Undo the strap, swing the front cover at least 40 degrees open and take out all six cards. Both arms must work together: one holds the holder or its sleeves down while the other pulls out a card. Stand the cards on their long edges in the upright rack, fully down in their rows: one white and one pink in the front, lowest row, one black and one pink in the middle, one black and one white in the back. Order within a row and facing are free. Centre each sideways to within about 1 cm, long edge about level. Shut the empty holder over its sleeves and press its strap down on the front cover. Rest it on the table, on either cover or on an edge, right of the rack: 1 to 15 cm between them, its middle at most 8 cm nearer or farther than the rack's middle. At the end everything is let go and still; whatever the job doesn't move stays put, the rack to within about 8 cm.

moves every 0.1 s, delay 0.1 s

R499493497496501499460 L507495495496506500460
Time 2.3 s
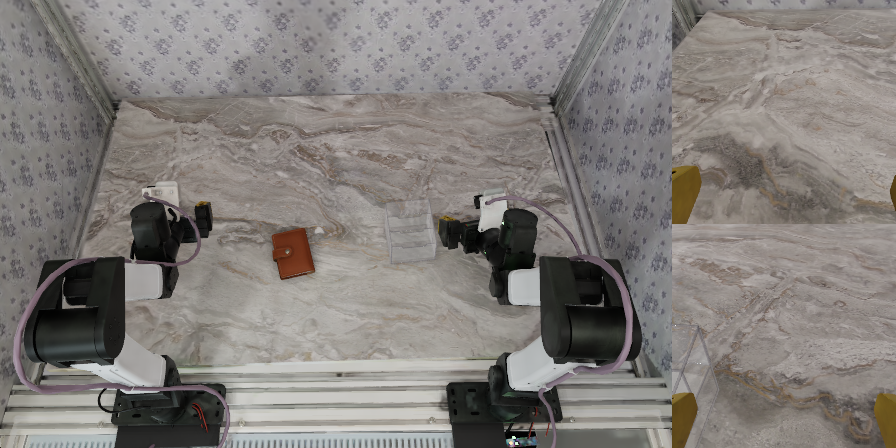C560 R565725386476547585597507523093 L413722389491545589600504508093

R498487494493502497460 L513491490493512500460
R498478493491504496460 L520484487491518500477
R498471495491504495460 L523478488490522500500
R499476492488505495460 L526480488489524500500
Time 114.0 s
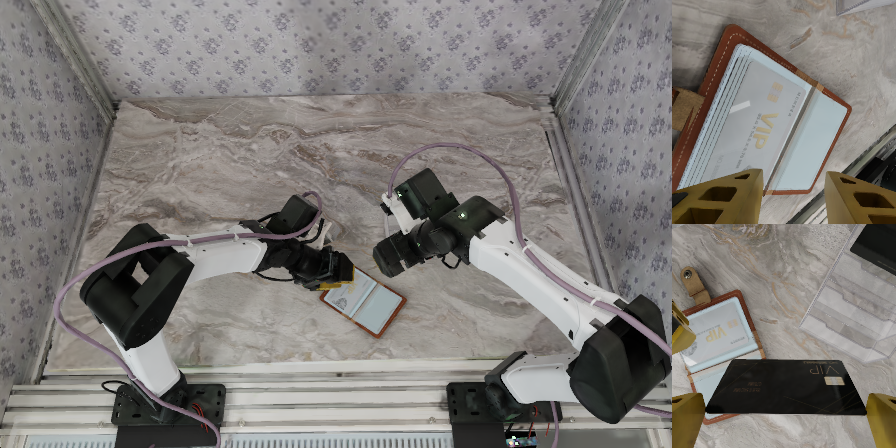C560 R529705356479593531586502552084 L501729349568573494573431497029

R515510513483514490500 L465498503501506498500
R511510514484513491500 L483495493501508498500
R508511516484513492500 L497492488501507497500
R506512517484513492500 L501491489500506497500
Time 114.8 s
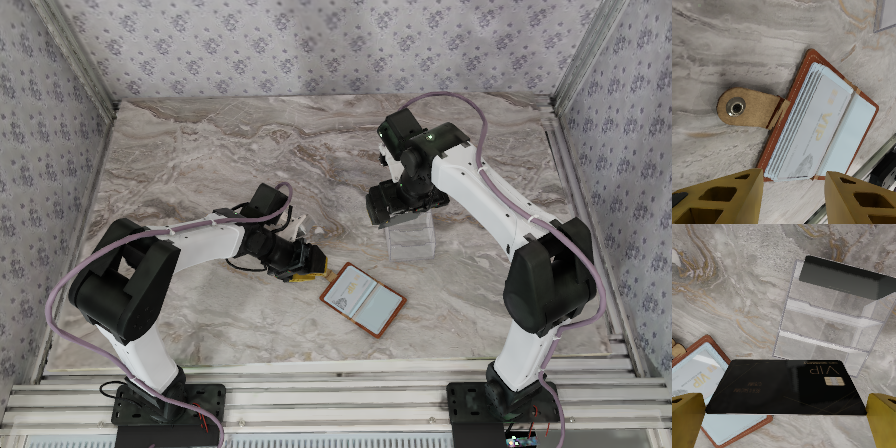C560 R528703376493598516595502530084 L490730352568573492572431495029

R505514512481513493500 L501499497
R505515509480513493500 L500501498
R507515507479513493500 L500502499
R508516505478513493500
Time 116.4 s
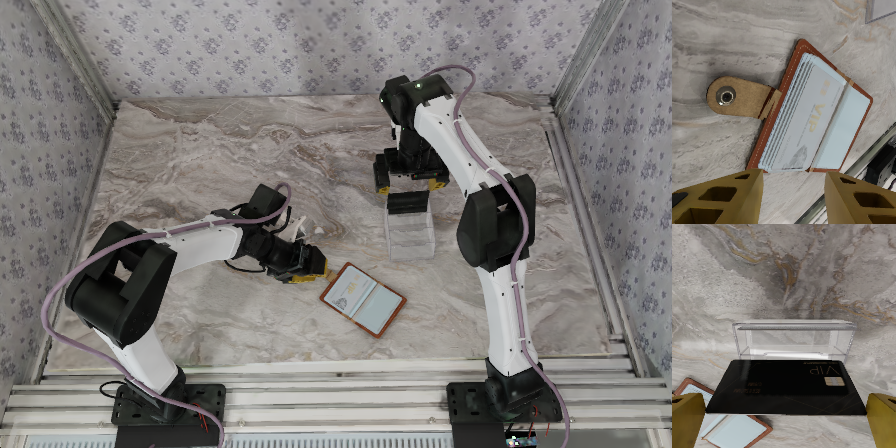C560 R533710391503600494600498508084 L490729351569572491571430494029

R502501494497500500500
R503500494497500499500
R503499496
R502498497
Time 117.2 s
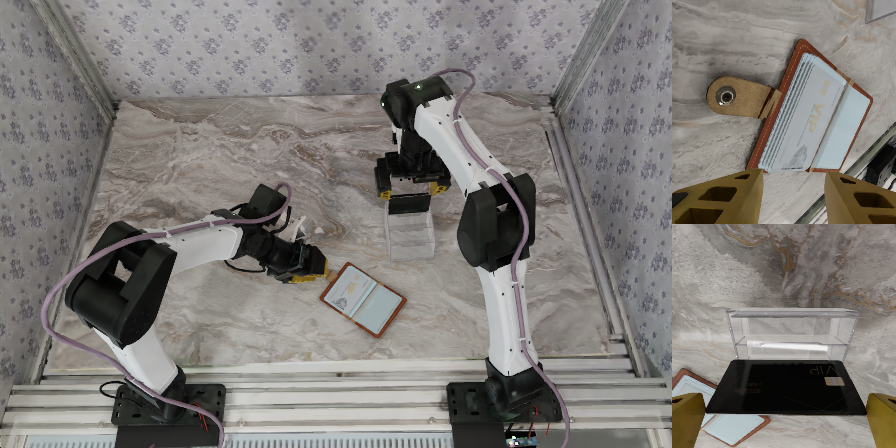C560 R534710388503599490600498509084 L490729351569572491571430494029

R499499502
R499499502
R500499502
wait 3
R502503500499501500500
R503505499498502500500
R505508498497502500500
R506510497496502501500
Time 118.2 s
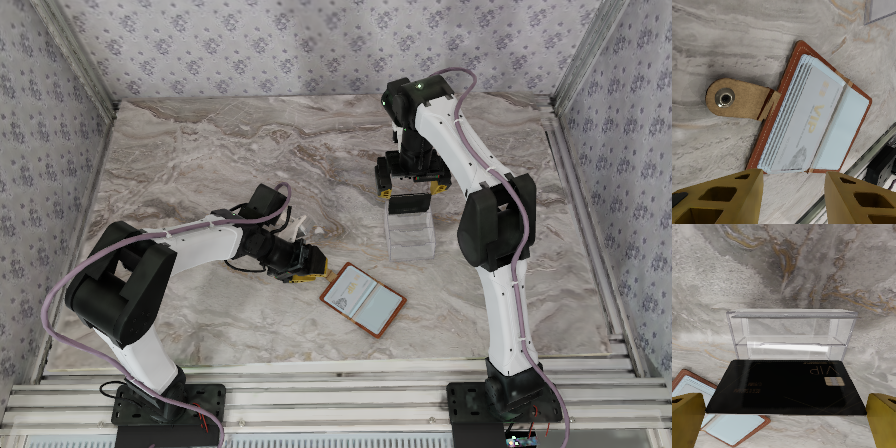C560 R534710389503600491600498508084 L490729351569572491571430493029

R504512496496502501500
R502513495496501500500
R499512496497500500500
R498509498
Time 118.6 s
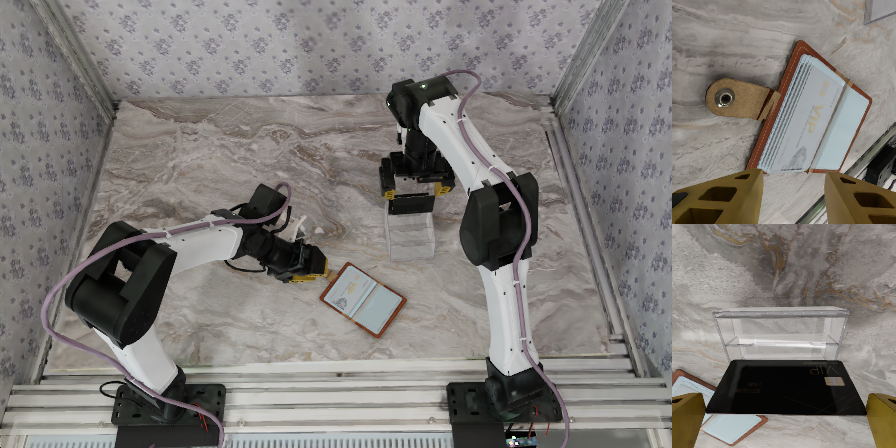C560 R536711388503599489600498507084 L490729351569572491571430493029

R498509498
R498509498
R498509498
R498507500
R497504501
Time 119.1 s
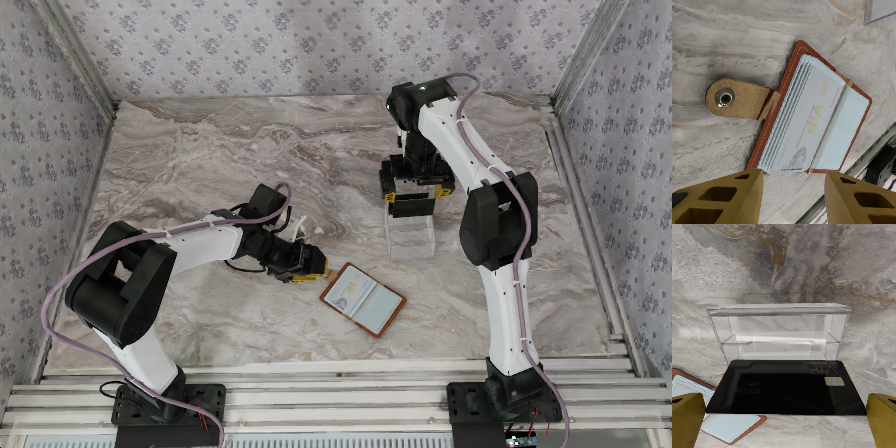C560 R536712388503599487600498507084 L490729351569572491571430493029

R498503502
R499503501
hold
hold
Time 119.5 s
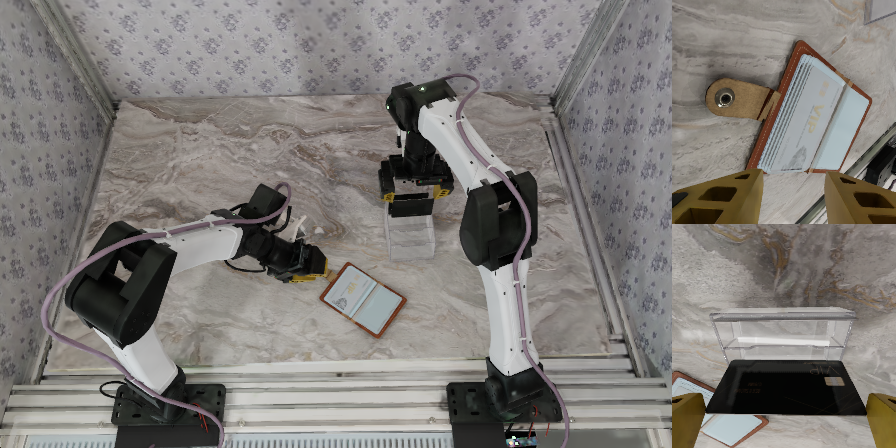C560 R536713388502599488600499506084 L490729351569572491571430493029

hold
hold
R499504498
R498508497
R498510497
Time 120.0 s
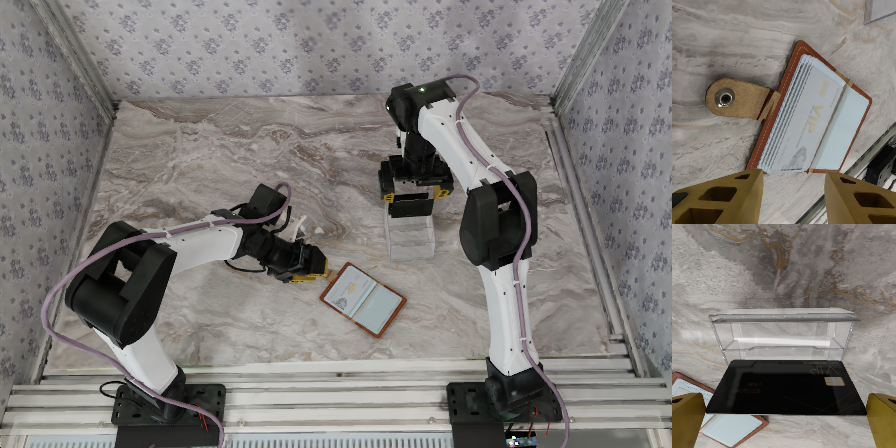C560 R536714388502599487600498506084 L490729351569572491571430493029

R498508499
R498506501
R497504501503501501500
R497503501503501501500
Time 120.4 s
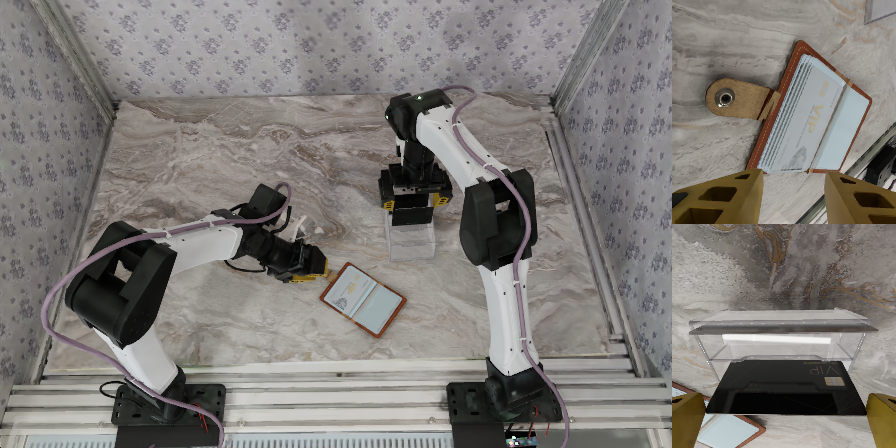C560 R536719386503599484600498506084 L490729351569572491571430493029

R497501501504501501500
R497497502504500501500
R497496502504500501500
R497494502504500502500
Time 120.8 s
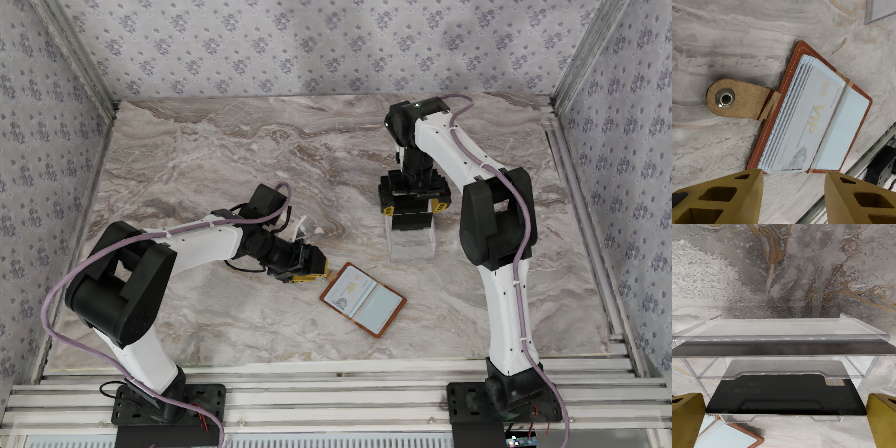C560 R536723386503599484600498506084 L490729351569572491571430493029

R497494501504500501500
R497495500503501501500
R497496500503501501500
R497497500503500501500
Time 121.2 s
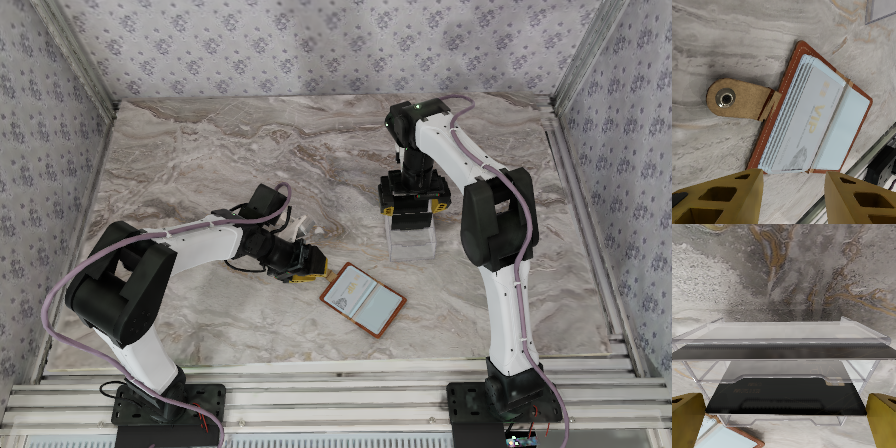C560 R536723386503599485600498506084 L490729351569572491571430494029

R497499500
R497499500
R497499500
R497498500
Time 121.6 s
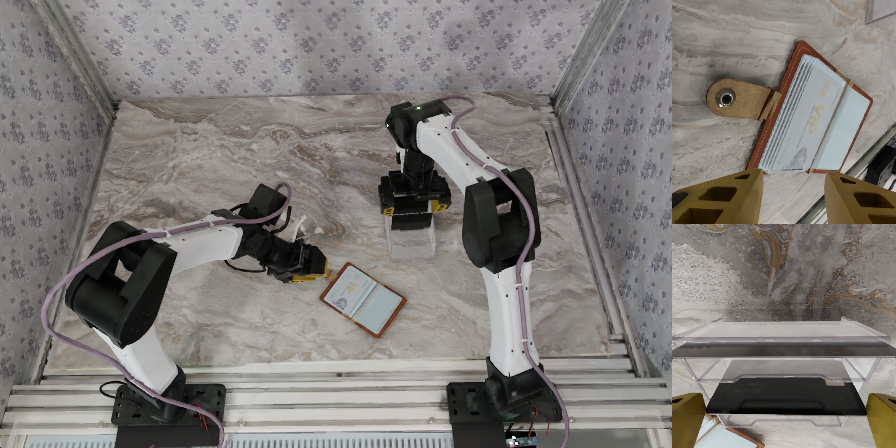C560 R536723386502599486600499506084 L490729351569572491571430494029

R497498501
R497498501
R497498501
R497498501
R497498501
R498499501
R499499501
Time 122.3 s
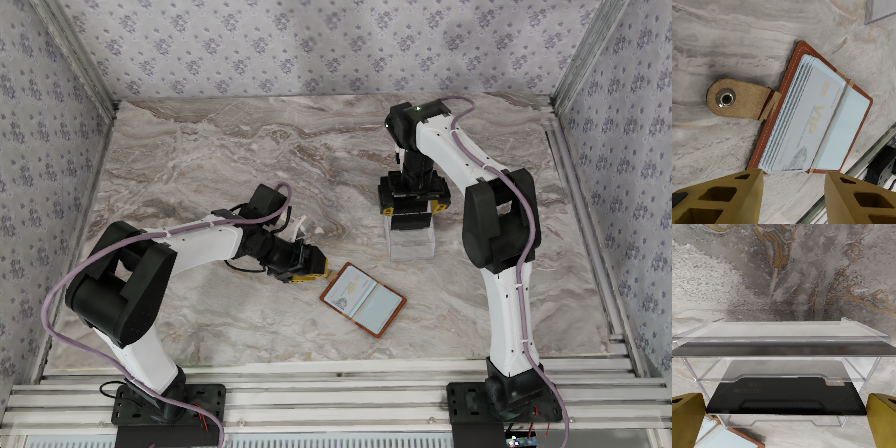C560 R536723386502599486600499507084 L490729351569572491571430494029

hold
hold
hold
R500499500500501500514
R500499500500501500507
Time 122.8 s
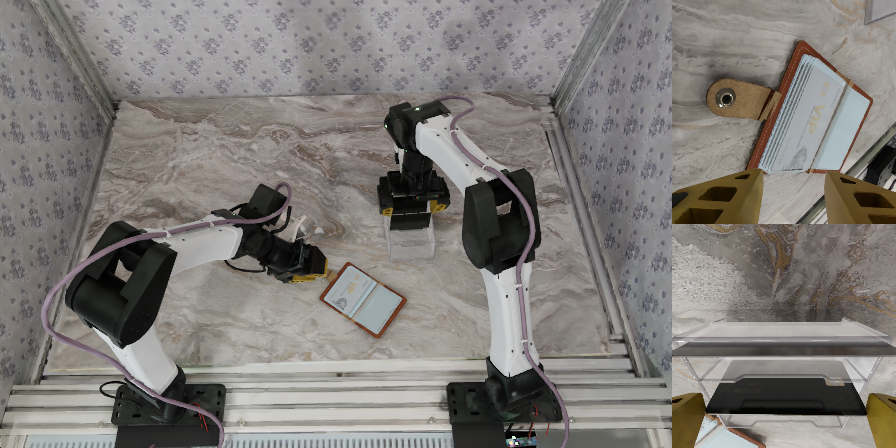C560 R536723386502599487600499507084 L490729351569572491571430494029

hold
R502498499
R502498498
R502498498
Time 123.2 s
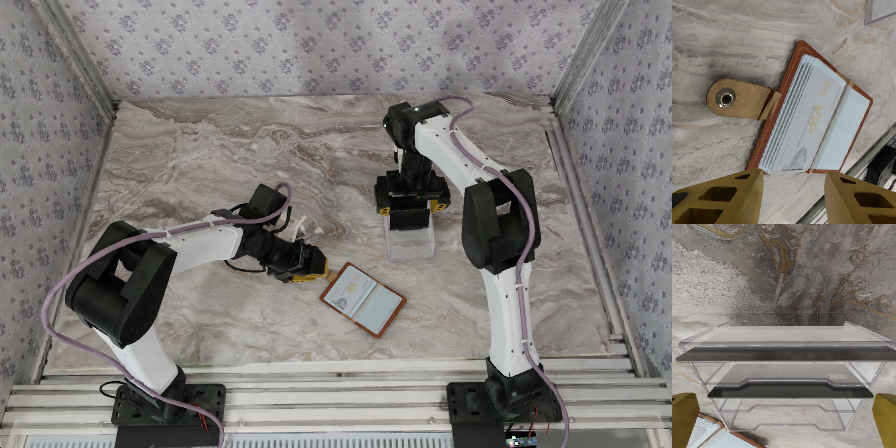C560 R535724386502599488600499507091 L490729351569572491571430494029

R502498498
R502498498
R502490498
R501482498500500500500
R494473497510495500500
R487468496520490501500
R486472487522486503500
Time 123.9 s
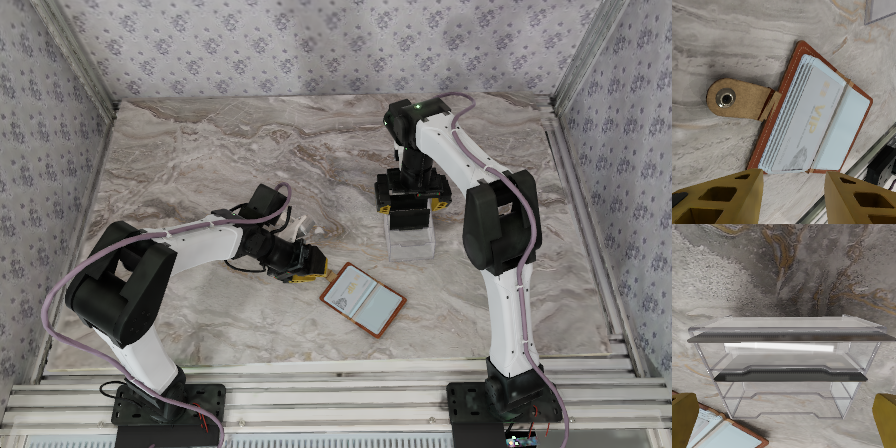C560 R535720385501599490600499508091 L490729351569572491571430494029

R487480487523484504500
R492493488521483504500
R495503487519483503500 L499500501
R493504486520482504500
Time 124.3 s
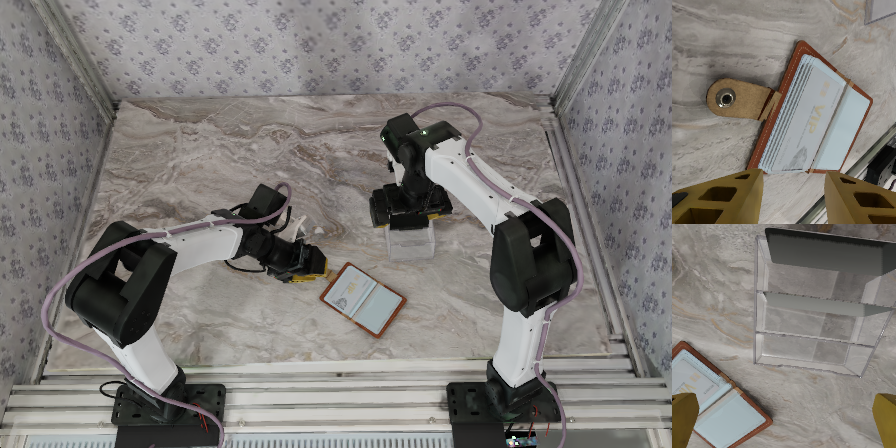C560 R531714374496600504598503521091 L490729351569572491571430494029

R492500486521481505500
R490497488522481506500
R489496488522482506500
R488497487521482506500
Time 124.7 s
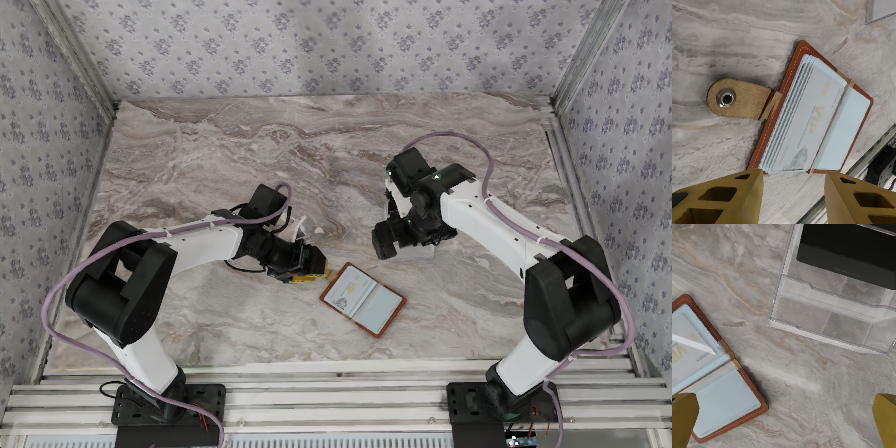C560 R531715362489598515593505537091 L490729351569572491571430494029

R488498485520482506500
R487499487520482506500
R484501489520482506500
R479508493520480508500
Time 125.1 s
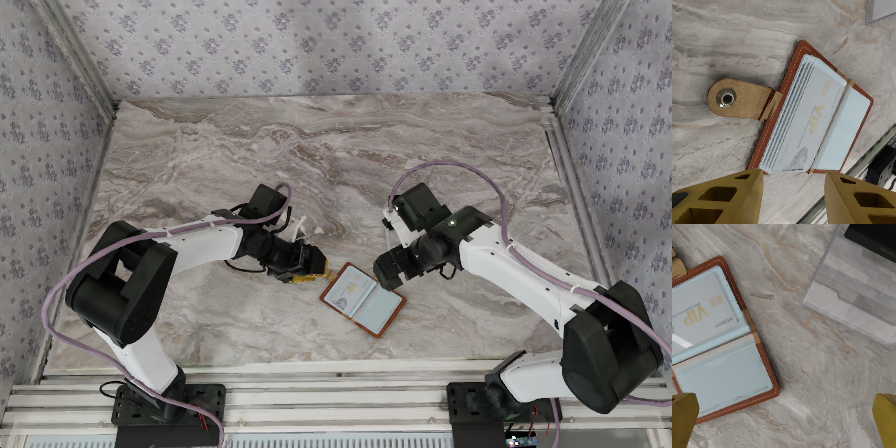C560 R530717351480595525585504553091 L490729351569572491571430494029

R474513497519478510500
R468518503518476511500
R460520507518474513500
R458516510516479513500
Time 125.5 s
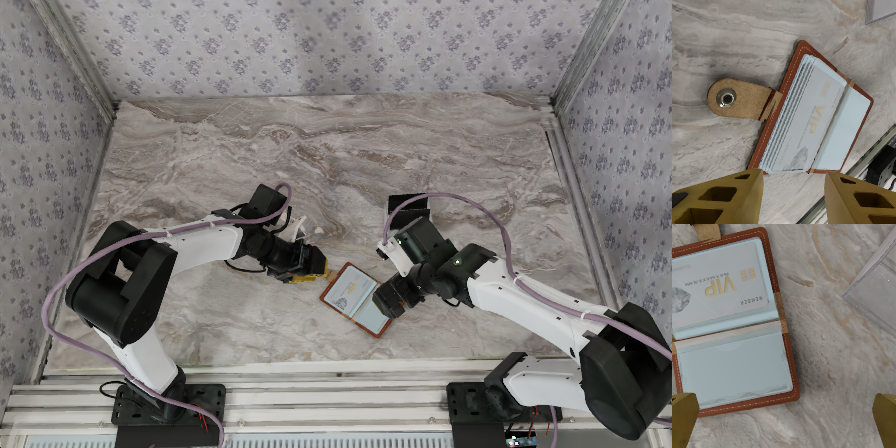C560 R527725345470591529573502568091 L490729351569572491571430494029

R459516510514485511500
R463513510511490509500
R466513508510494507500
R475507510509497506500
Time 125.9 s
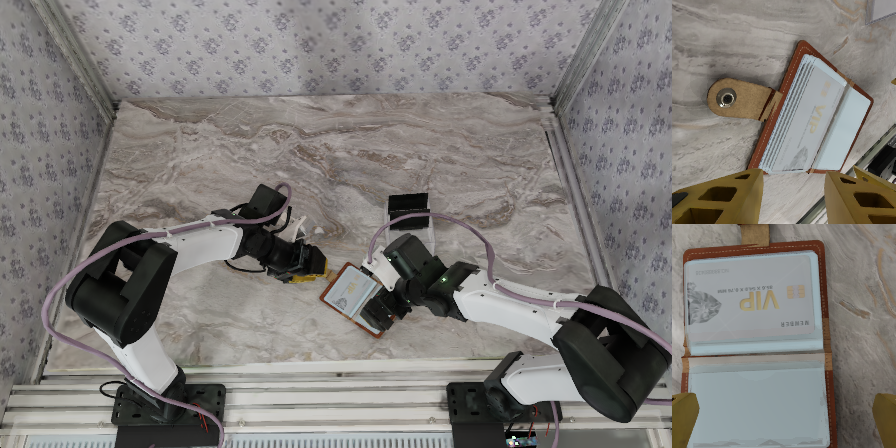C560 R519733343460587529563502578091 L490729351569572491571430494029

R482501511508499505500
R489496513507501505500
R491496512506501504500
R493498510505501503500
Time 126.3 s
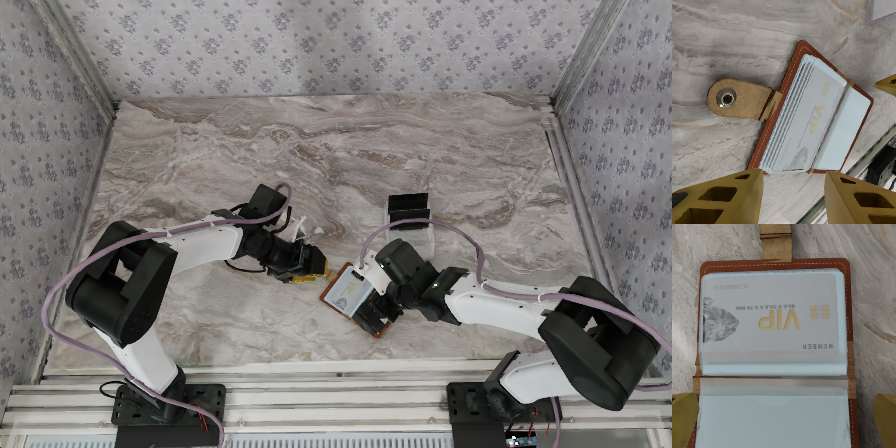C560 R515734343457585530560502580091 L490729351569572491571430494029

R494498510505501503500
R495499509505501502500
R497499507504501501500
R498499505
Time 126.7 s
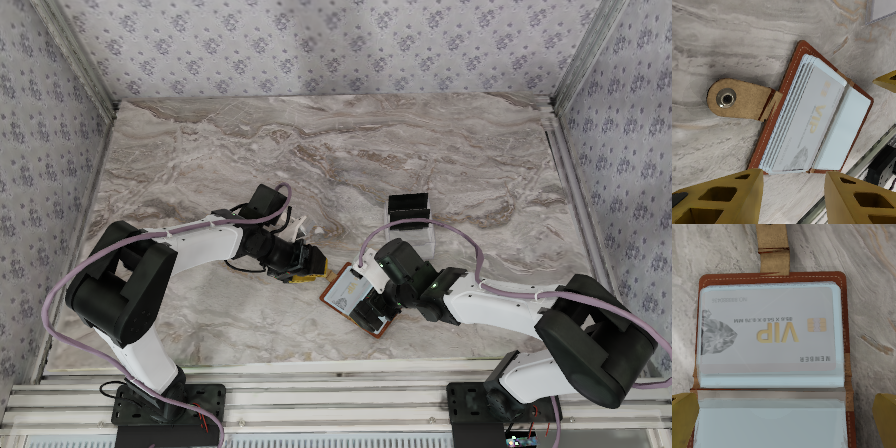C560 R514734345455584532560501580091 L490729351569572491571430493029

R499499502
hold
hold
hold
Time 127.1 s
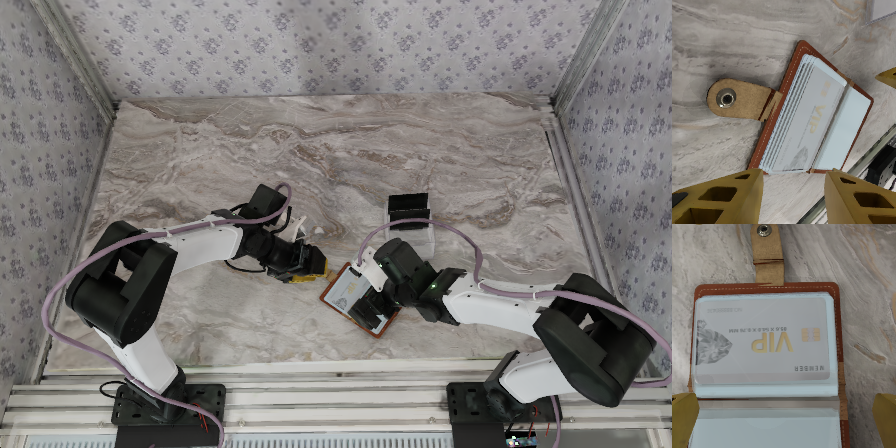C560 R513733346455582535561500579091 L490729351569572491571430493029

hold
R497503499
R494504499499499500500
R493505500
R492503501
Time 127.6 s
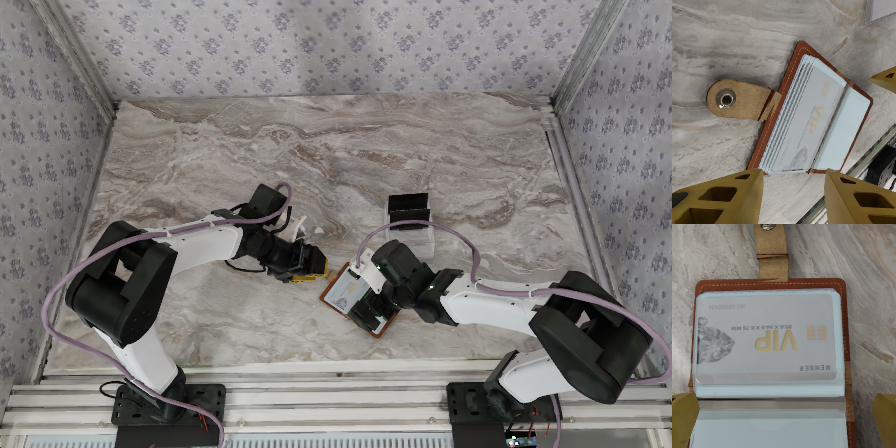C560 R512735345456583533560500580091 L490729351569572491571430493029

R490500503501499502500
R490499503
R491499504
R491498503
